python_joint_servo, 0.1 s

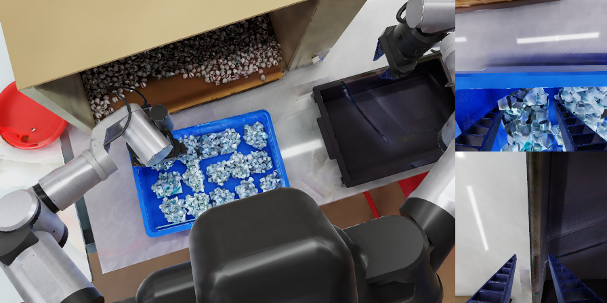R joints -59 -71 60 -48 -99 73 -12, 396 -497 81, 1 1 -100, -100 1 -1, 48. L joints -63 44 -69 -96 67 80 26, 335 119 22, 0 0 -100, -5 -100 0, 71. Camera 134 1 1095, 16 -5 -99, -29 -96 0
right.servo_j([-1.028, -1.248, 1.052, -0.832, -1.731, 1.282, -0.206])
right.gripper.move(0.048)
left.servo_j([-1.107, 0.768, -1.209, -1.673, 1.176, 1.394, 0.453])
left.gripper.move(0.071)

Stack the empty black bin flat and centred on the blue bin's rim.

right.servo_j([-1.008, -1.147, 1.060, -0.694, -1.723, 1.234, -0.273])
left.servo_j([-1.129, 0.798, -1.188, -1.715, 1.206, 1.429, 0.443])
left.gripper.move(0.079)
